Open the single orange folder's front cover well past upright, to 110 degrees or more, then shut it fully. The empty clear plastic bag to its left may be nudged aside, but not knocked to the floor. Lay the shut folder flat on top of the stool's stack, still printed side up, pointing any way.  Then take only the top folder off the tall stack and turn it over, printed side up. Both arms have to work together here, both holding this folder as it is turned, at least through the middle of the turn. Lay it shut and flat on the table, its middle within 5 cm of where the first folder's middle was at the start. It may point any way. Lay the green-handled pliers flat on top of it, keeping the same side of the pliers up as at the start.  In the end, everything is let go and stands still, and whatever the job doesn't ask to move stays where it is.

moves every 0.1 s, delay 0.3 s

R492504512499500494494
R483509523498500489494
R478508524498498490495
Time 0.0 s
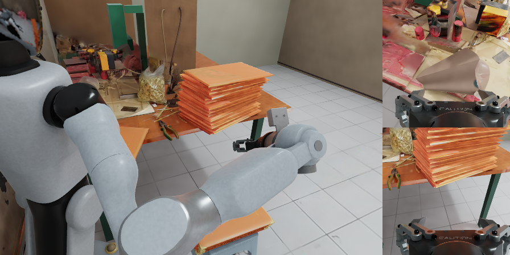C532 R549623411488557581599499515101e485593301 L327587528542581540572497431101e302495413

R477508523499497489491
R476509524499498487492
R474508523500497489494e492499494
R472507522500496489490e492498494
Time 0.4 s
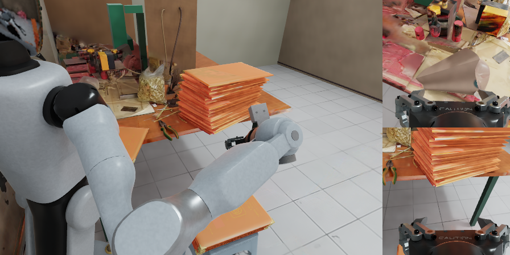C532 R545626419496561579598486515095e482594299 L327587528542581540572497431101e302495413

R470511520500496487492
R472509518500496489494
R470508516501494489490
R468508516502493487492
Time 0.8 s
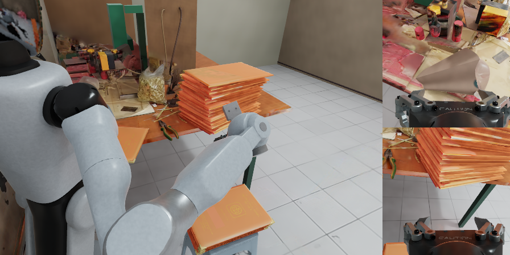C532 R536629428506561579593468518083e479595298 L327587528542581540572497431101e302495413

R470508512501495491494
R469507510502494491490
R467508509503492488492
R470508506502493492494
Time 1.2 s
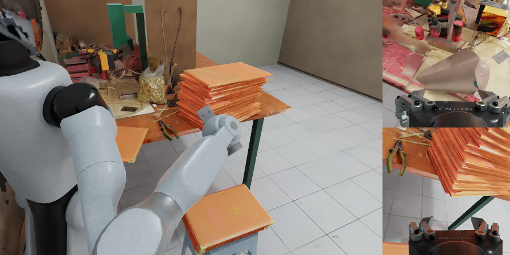C532 R524633435511558580584451525072e474595295 L327587528542581540572497431101e302495413

R469506504503492493491
R466506503504490490492
R471506501503492493494
R471505499503492494491
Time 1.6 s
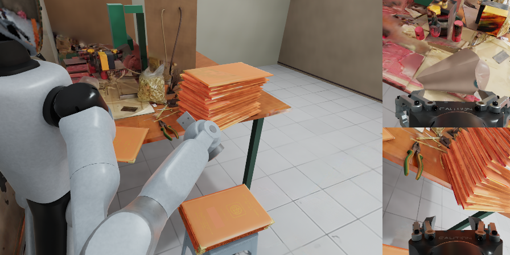C532 R515635438511554583574439530063e470595293 L327587528542581540572497431101e302495413

R467505497505490492492
R472504497503492495495
R473504494503491495492
R468503492505488493493
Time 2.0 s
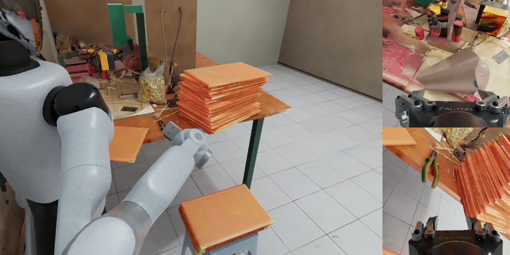C532 R503637438506548587560428535053e463594291 L327587528542581540572497431101e302495413

R476505493503492496495
R476503492504491496494
R469502489505488494495
R477504490503492497500
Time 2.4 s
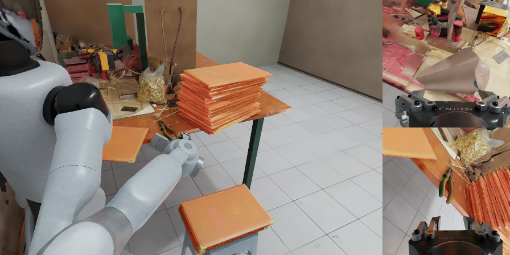C532 R492638436498543590548421539044e455593288 L327587528542581540572497431101e302495413

R477502489504491497500
R471501485505487495500
R480503488503491497500
R480502487503491497500e497488497
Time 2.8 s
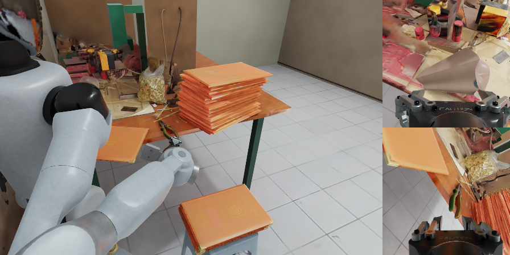C532 R479638433485537592534415540039e448591287 L327587528542581540572497431101e302495413

R473501483505487496500e504477496
R478503485503490498500
R481503487502492499500
R479502486503490498500
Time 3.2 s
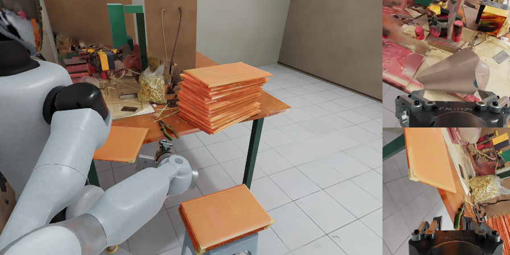C532 R470638428474533591523411539039e446588286 L327587528542581540572497431101e302495413

R479504484501490499500e535453506
R485504487500493500500e524469506
R489503490500495499500
R492501492501496499500
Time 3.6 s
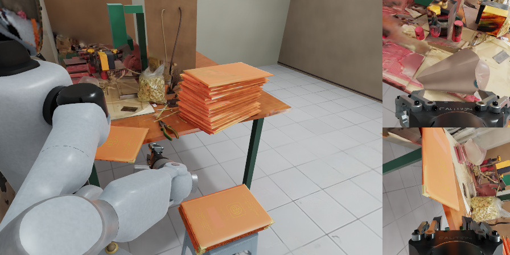C532 R461638422461529587514408537039e455573286 L327587528542581540572497431101e302495413

R493500494502496499500e514484505
R493502494501496500500e518482507
R494502495
R495501495500498499500
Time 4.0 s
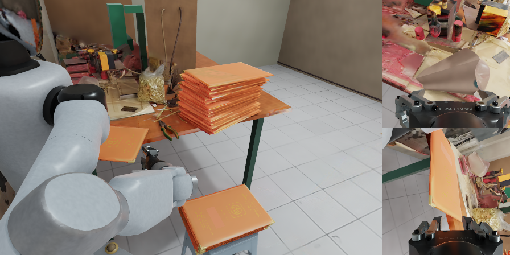C532 R457639419457529585510407536039e460566287 L327587528542581540572497431101e302495413

R495500496501497499500e513486506
R495499496e517483509
R496502496499498500500
R499501498
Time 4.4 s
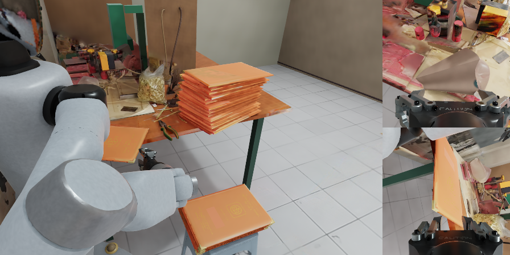C532 R455639418453528584508407536039e464561288 L327587528542581540572497431101e302495413

hold
hold
hold
R486501497496496502500
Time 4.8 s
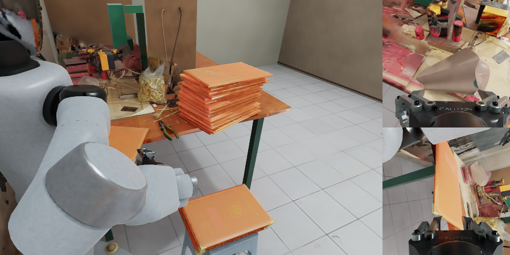C532 R454639417452528583507407536039e468557290 L327587528542581540572497431101e302495413

R472501494491492503500
R467502499490490504500
R471504504492491504500
R477505505494492503500
R484504503495495502500e512511505
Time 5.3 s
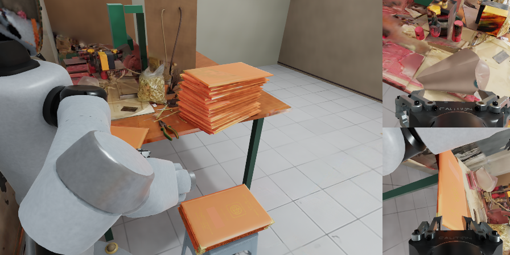C532 R447640416445533577507411544039e472555292 L327587528542581540572497431101e302495413

R489504505497497501500e507515501
R492503508499498501500
R493504507498497501500
R495503505498498501500
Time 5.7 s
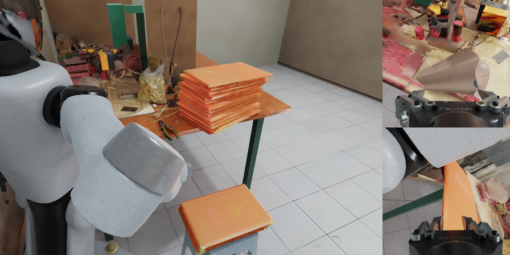C532 R439643417437538568506415553039e482556297 L327587528542581540572497431101e302495413

R497503504e503512500
R497503504499499500500e502513499
R496502505499499501500
R496503505499498501500
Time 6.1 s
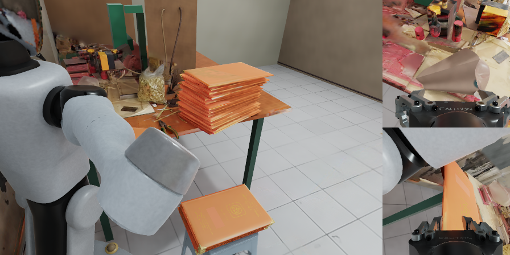C532 R436644419434539565506417555039e487559300 L327587528542581540572497431101e302495413

R498502503
Re499505498
Re496505497
hold
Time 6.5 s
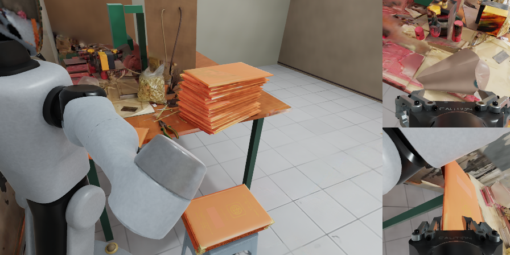C532 R435645421433539563505418557039e489562301 L327587528542581540572497431101e302495413

hold
hold
R499501501
R499501503
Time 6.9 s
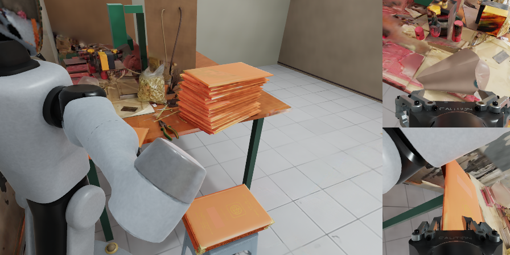C532 R435645421433539563505418557039e489563300 L327587528542581540572497431101e302495413

R498502504
R498503505
R497503505
R497502505
R498500503
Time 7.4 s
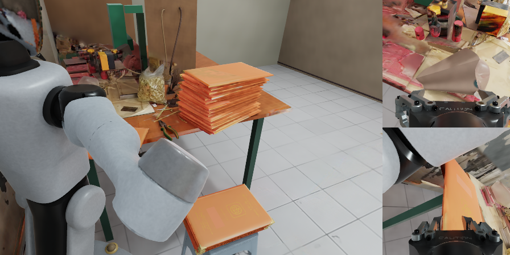C532 R434646422433539563506418557039e490564301 L327587528542581540572497431101e302495413

R499500502
hold
Re498503498
Re497503497
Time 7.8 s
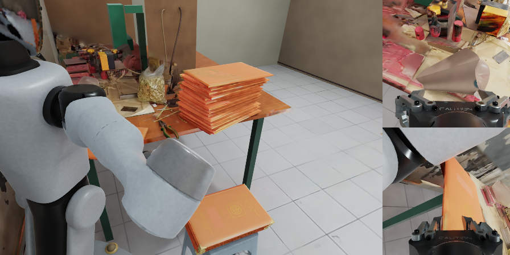C532 R434646424433539563506418557039e492565303 L327587528542581540572497431101e302495413

hold
hold
hold
R500499501
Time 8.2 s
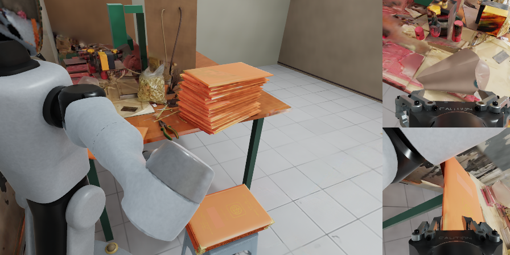C532 R434647424433539563505418557039e492566302 L327587528542581540572497431101e302495413

R500498502
R500497502
R501496503
R499493504505500499500
R498491505510500499500
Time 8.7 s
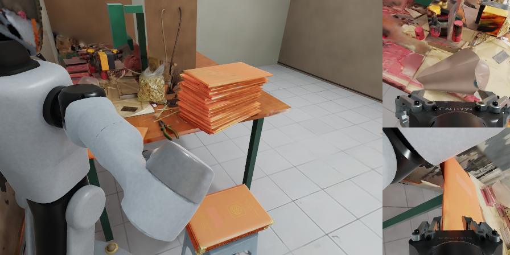C532 R433646424433539563506418557039e492566302 L327587528542581540572497431101e302495413

R497488508513500500500
R497487510513500500500
R496486512512501500500e508502506
R496486514510501499500e513497511
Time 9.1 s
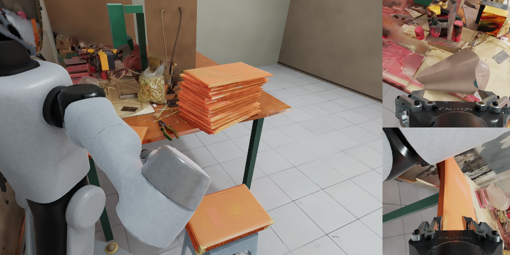C532 R433643426433534566504413549039e490567301 L327587528542581540572497431101e302495413

R496493505504499500500
R498497501
hold
hold
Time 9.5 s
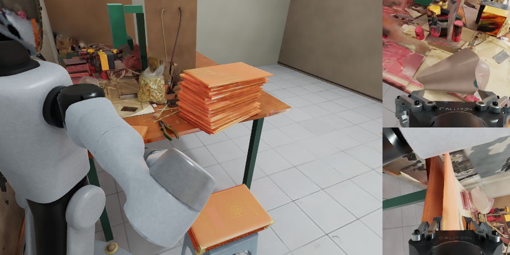C532 R432637431434523571503406534039e492569303 L327587528542581540572497431101e302495413

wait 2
R500481505499497500500
R500462511499493500500
R499451519500491500500
R500452522499491501500
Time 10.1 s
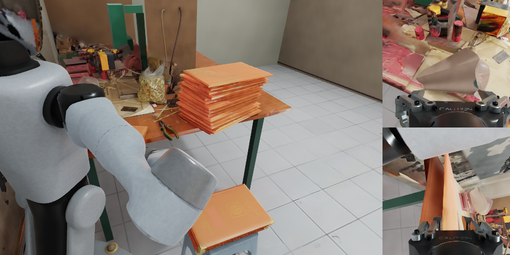C532 R432635431432524570504407536039e494569304 L327587528542581540572497431101e302495413

R500455527499493501500
R501459531499494501500
R502464537499497500500
R504466542
